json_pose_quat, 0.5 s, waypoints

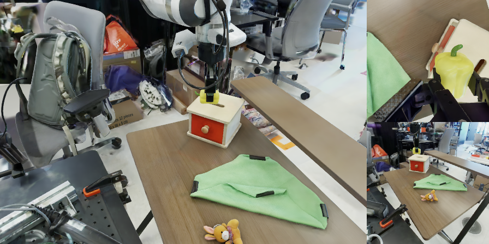R 663 208 178, 1 -1 -100, 52 86 -1, 40. Camera 265 -365 579, 39 71 -59, 88 -48 0
{"arm": {"position": [0.663, 0.208, 0.178], "rotation": [0.005, 0.269, 0.963, -0.005], "gripper": 0.040}}

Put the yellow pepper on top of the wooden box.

{"arm": {"position": [0.690, 0.224, 0.131], "rotation": [-0.003, 0.273, 0.962, 0.003], "gripper": 0.000}}
